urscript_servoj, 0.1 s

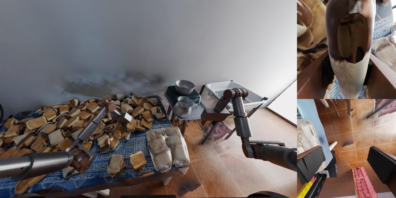R joints -67 61 105 -105 29 131 8, 590 -457 213, 4 0 -100, -3 -100 0, 72. L joints -117 -95 106 -82 -23 87 -15, 677 167 110, 14 -45 -88, -33 -86 39, 30. Torso joints 562. Base. Camera 150 -1 814, 77 -1 -63, -1 -100 0
servoj([-1.1624, 1.0619, 1.8313, -1.8243, 0.5013, 2.2803, 0.1335]) # right
rq_move(0) # right
servoj([-2.0405, -1.6583, 1.8458, -1.4238, -0.4100, 1.5128, -0.2580]) # left
rq_move(150) # left
set_torso([0.562])
set_base([0.000, 0.000, 0.0000])

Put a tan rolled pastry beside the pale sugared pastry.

servoj([-2.0618, -1.6394, 1.8698, -1.4683, -0.4361, 1.5586, -0.3045]) # left
rq_move(158) # left
set_base([0.000, 0.000, 0.0001])
